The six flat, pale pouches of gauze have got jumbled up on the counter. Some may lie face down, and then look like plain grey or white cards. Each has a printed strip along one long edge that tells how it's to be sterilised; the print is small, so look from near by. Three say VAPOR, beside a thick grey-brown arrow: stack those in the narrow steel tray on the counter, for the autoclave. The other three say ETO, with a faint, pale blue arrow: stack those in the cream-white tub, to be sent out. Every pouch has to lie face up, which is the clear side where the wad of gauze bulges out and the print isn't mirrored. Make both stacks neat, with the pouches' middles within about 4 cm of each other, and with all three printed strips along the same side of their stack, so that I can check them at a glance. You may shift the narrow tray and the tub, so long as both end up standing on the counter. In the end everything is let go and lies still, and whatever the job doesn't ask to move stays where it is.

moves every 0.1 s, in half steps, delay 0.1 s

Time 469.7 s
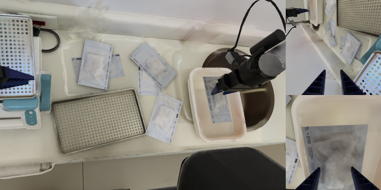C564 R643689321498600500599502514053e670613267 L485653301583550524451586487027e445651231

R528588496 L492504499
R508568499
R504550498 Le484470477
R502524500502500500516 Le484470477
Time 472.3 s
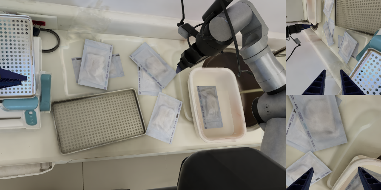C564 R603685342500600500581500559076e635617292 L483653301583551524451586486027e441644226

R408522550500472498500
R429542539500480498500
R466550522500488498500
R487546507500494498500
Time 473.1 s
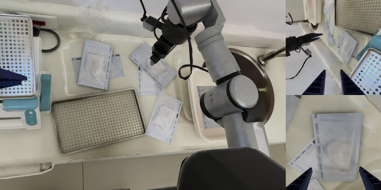C564 R585695352501600499565500576080e599621294 L483653301583551524451586486027e441644226

Re520500503
Re522500505
Re522500505
Re524500506
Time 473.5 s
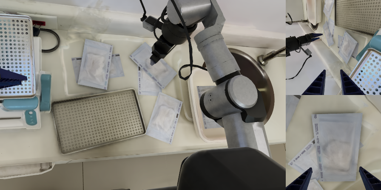C564 R585695352502600500565499576080e600620294 L483653301583551524451586486027e441644226

Re524500506
R511522493e567512511
R521546487e595524512
R525562484
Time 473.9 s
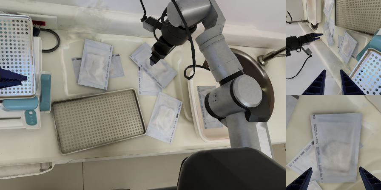C564 R586697352501600500566499576080e604622294 L483653301583551524451586486027e441644226

R517562485e550530501
R515548491e532524500
R509536493e518518499
R502518496500500500460e512510499
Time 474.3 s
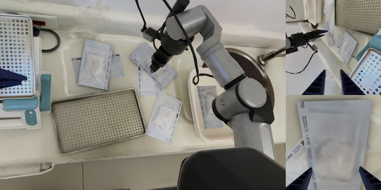C564 R589707350501600500565499576080e612627295 L483653301583551524451586486027e441644226

R502508496500500500460e512504501
R500502498500500502460
R502502498500500500460
R502504498500500500460
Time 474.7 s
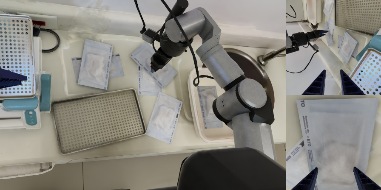C564 R589709349501600500565499576061e614628295 L483653301583551524451586486027e441644226

R502504498500500500460
hold
hold
hold
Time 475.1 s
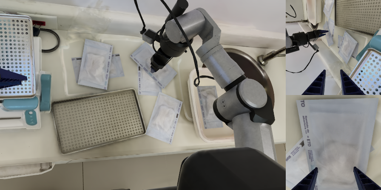C564 R589709349501600500564499576061e614627295 L483653301583551524451586486027e441644226

hold
R500472500
R500442500
R504398498502506500490
R509370493500510502490
R544376473502520502490
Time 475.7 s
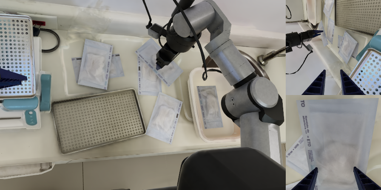C564 R591695348502600500567499574061e620621295 L483653301583551524451586486027e441644226

R571396453502530502490
R603444435500540500490
R609482425502550500490
R620506420500552500490
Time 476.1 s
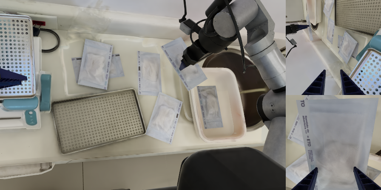C564 R608678338501600501585499552061e641612289 L483653301583551524451586486027e441644226

R616510422500548502490e616476418
R618520422500540500490e602474409
R620528422500532498490
R601558429498520500460
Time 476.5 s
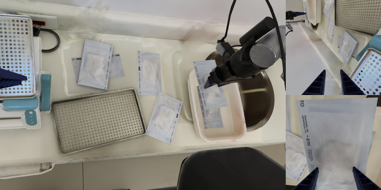C564 R634681323501600501598499520058e665608272 L483653301583551524451586486027e441644226

R586582440498512500460
R553594459498506500460
R530592478
R509572489
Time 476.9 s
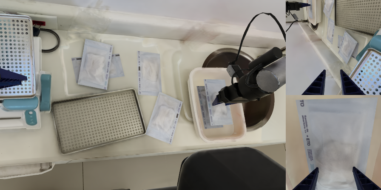C564 R649697313501600501599499511058e674608260 L483653301583551524451586486027e441644226

R502552494
R498524500500498500519
R500508500500500500519
R500500502500500500516
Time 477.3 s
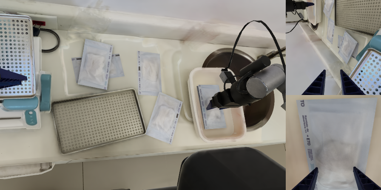C564 R649706312501600501599499512067e674611261 L483653301583551524451586486027e441644226

hold
hold
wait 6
R500472502
R498446502
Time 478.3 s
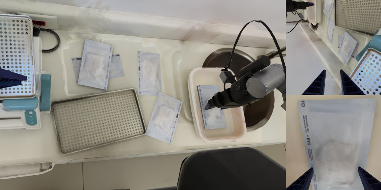C564 R649705312501600500599499512076e674611261 L483653301583551524451586486027e441644226

R471414512502496502500
R445398516502490504500
R406422530504484506507
R379454536503478508507
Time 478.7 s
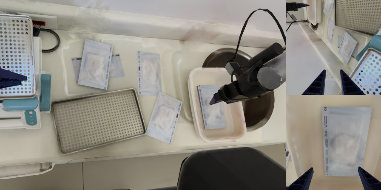C564 R642689314499600500599501516077e672608263 L483653301583551524451586486027e441644226

R363484537503468512508
R367498539505464514505
R367506539507456517506e444542562
R367506541509452519500e440546558
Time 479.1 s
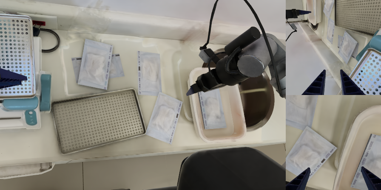C564 R614686321490600501591508540087e662612276 L483653301583551524451586486027e441644226

R365510535511446521505
R367510537514440523500
R365506539518440523506
R367506541520442523500
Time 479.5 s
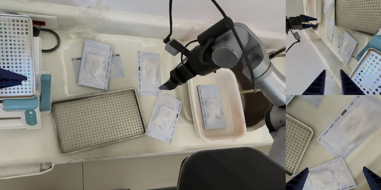C564 R586688329474597502564515575093e649620286 L483653301583551524451586486027e441644226

R367506539521448521506
R367508539521456519500e416538528
R367510537519462515505e404536524
R369512537515468513500
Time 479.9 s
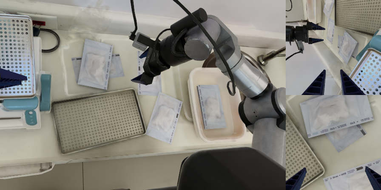C564 R558690336460591504528508596100e632626292 L483653301583551524451586486027e441644226

R387516534513476511500
R404522532511482509500
R444532520506490504500
R471534512504496502500
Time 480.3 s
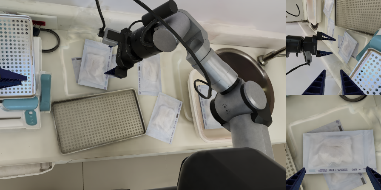C564 R536694342452588504510501599102e614630295 L483653301583551524451586486027e441644226

R493522510
R498510500
hold
hold
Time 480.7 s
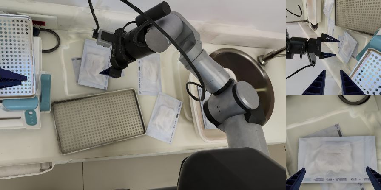C564 R533697343452587504509500600102e610632294 L483653301583551524451586486027e441644226

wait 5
R492518503
R483536507
R484546505
R490546505
R496538502
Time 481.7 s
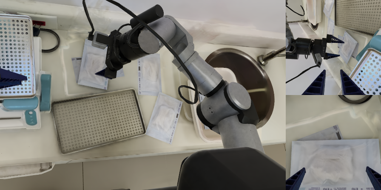C564 R531704344451587505509499600102e606634293 L483653301583551524451586486027e441644226

R498528500
R500514500500500500460
R500504498500500500460
R500500500500500500460
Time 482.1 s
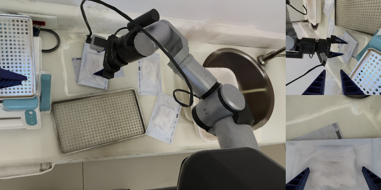C564 R530709344451587505509500600085e604636292 L483653301583551524451586486027e441644226

R502502500500500500460
R500502500500500500460
R500502500500500500460
hold
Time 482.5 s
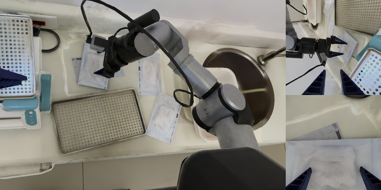C564 R530709345451587505509500600082e604636293 L483653301583551524451586486027e441644226

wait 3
R502472498
R504444498
R524416496496508498490
R545402487490518495490
R573418483483540489490
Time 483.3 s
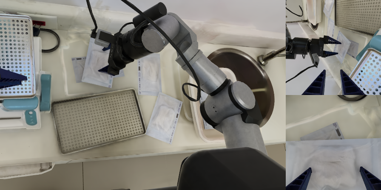C564 R535698343454588505515503599082e610632294 L483653301583551524451586486027e441644226

R590440476475556482490
R602462471474568476490
R606474471476576474490
R608482469480578475490e553488494
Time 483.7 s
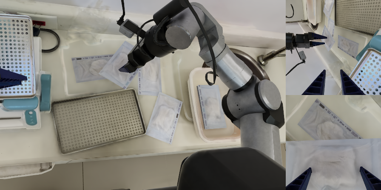C564 R555687339469595506559514579082e622624295 L483653301583551524451586486027e441644226

R610482471482582475490e551488491
R608484471488582477490
R610484471492582475490
R612486468496582476490
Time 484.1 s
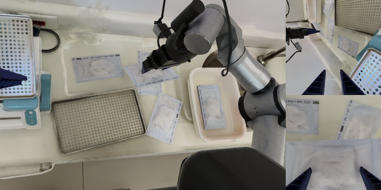C564 R578684333491599507596507527082e633620293 L483653301583551524451586486027e441644226

R612486470500584476490
R612488470506584474490e558460474
R612488470510582475490e556454472
R612484472516580475490
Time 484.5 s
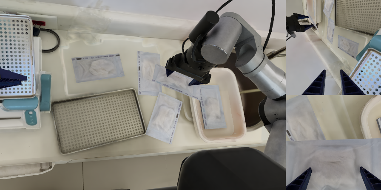C564 R602682328514599506592489463082e644615289 L483653301583551524451586486027e441644226

R612484470520580475490
R610484469524578476490
R612488470526578476490
R612504470528570478490e547468457
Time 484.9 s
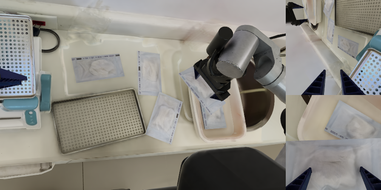C564 R626679322535593506550487415082e655609281 L483653301583551524451586486027e441644226

R610518469527560480490e545472455
R592546474519538485490
R572576477511518493490
R543590481502508496490
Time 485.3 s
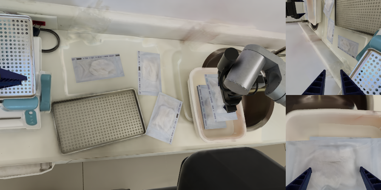C564 R647685317548587507514500401082e664607274 L483653301583551524451586486027e441644226

R521588487
R504570494
R504550494
R500524500500500500516
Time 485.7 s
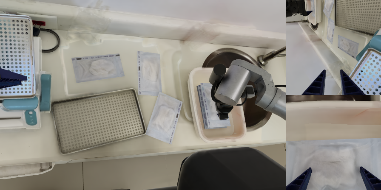C564 R651701315550587506512500401082e665613273 L483653301583551524451586486027e441644226

R500506498500502500516
R500500500500502500513
hold
hold
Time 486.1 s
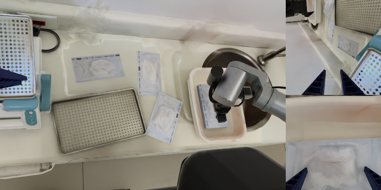C564 R651703315550587505512500401096e665614274 L483653301583551524451586486027e441644226

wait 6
R498476500
R494452500
R460434495498490504500
R429430485493482510500
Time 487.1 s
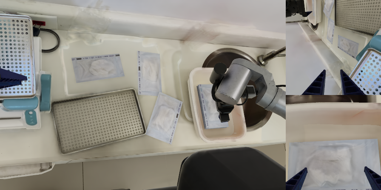C564 R650697314550587504512498401096e665611273 L483653301583551524451586486027e441644226

R403446479485464517495
R389464476478448523495
R386480472476438526495
R386488472476434528500
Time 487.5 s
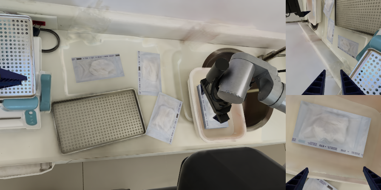C564 R630688308536593504542488410092e662608276 L483653301583551524451586486027e441644226

R384498472480430531500
R384506472484428531500
R407528476488436527495
R427546479492444526495
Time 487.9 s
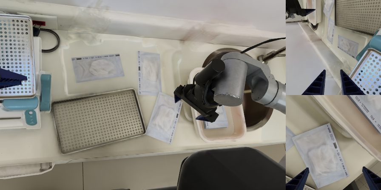C564 R607689303514599503583490445089e658609279 L483653301583551524451586486027e441644226

R463548487495462518500
R484542495497478510500
R498524500500492504500
R500508498
